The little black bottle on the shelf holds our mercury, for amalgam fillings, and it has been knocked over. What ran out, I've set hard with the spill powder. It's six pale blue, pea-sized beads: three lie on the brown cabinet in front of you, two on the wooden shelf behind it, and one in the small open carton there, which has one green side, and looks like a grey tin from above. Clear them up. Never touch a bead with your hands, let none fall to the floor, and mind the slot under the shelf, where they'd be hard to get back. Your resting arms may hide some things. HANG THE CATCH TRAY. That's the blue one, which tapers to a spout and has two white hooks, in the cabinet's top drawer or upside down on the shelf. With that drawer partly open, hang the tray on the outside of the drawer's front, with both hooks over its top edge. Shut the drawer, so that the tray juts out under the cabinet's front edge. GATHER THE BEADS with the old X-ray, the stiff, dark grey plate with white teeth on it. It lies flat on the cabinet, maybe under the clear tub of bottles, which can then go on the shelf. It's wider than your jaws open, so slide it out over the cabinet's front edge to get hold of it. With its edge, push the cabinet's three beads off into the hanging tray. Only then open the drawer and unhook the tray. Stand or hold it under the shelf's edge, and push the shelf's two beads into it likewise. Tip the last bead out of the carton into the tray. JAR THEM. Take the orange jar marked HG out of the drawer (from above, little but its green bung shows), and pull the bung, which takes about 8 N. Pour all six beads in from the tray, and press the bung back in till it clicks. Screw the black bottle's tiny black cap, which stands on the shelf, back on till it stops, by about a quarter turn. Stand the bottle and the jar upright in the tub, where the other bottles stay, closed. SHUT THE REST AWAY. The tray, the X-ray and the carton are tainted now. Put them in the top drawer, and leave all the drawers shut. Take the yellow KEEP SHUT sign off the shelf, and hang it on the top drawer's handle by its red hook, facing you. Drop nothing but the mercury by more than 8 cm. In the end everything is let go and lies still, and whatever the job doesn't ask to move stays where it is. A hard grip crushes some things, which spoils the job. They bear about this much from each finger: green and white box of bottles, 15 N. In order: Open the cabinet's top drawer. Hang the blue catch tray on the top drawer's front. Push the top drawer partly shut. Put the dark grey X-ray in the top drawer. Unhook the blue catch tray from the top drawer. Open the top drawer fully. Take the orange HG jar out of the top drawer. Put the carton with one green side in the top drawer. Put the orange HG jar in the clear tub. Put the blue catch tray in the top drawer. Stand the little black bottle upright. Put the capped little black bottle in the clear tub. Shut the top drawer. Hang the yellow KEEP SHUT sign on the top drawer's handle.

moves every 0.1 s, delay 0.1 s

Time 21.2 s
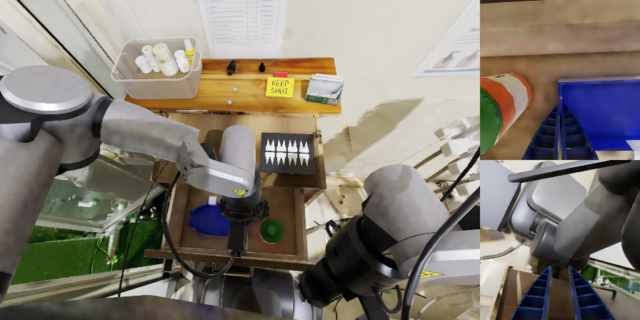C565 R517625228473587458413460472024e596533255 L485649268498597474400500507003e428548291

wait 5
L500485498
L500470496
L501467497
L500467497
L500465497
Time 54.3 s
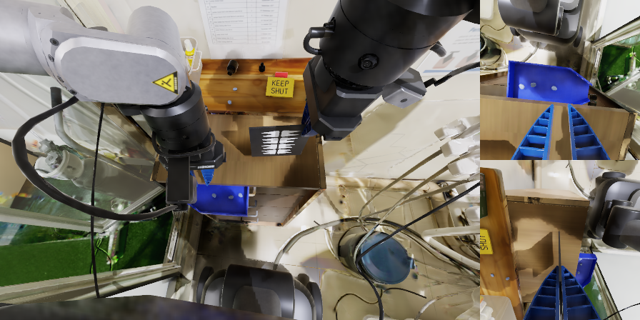C565 R517579300488599506498506400003e583503261 L465606285495597476400493494020e410513286

R522501507499506500500 L526501496502505498500
R523500507500507500500e509495489 L526503496503505497500
R528500509500508500500e511495486 L532505496503506497500
R534499512500509500500 L537506493503507497500
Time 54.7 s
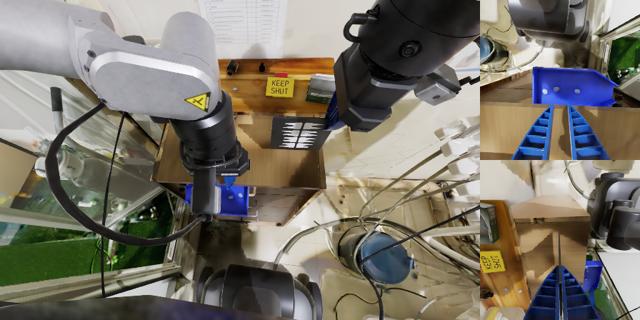C565 R528579303489599507488505401003e588502256 L477608283497598480400497501020e418514288

R521499508500506500500 L524503497502504498500
R522500507500506500500 L514512496
R524500508500506500500 L511521497
R527500508500507500500 L508523494500501500500
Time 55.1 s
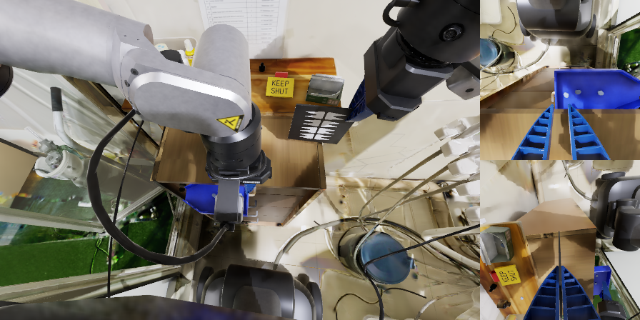C565 R538579306489599508479506402003e592502252 L486612281499598483400500506020e426516290

R520500506500506500500 L506518496
R513501504500504500500 L504512496
R506501502 L502511497
Re498494499 L501511498
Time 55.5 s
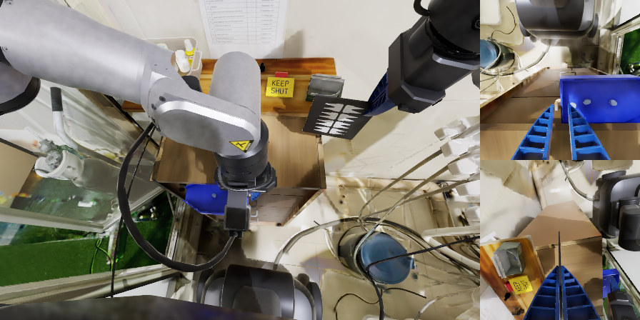C565 R546579308490599509473506404003e594503250 L488618279499599483400500507020e430519292

Re497494499 L500510498
L500509499
L501508499
L501508498
